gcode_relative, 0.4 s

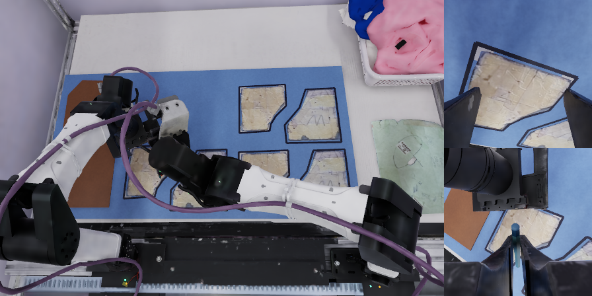R 237 201 192, 66 61 -44, 50 -79 -35, 6. L 292 282 57, 25 6 -97, 44 -90 6, 87. Camera 4 6 849, 33 7 -94, 3 -100 -7

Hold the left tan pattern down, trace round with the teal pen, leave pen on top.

T1 G91 G1 X8.2 Y6.3 Z-16.1 A0.7 B13.5 C-9.3 S0.0
T2 G91 G1 X-7.7 Y20.0 Z24.8 A0.1 B1.0 C-0.3 S88.6
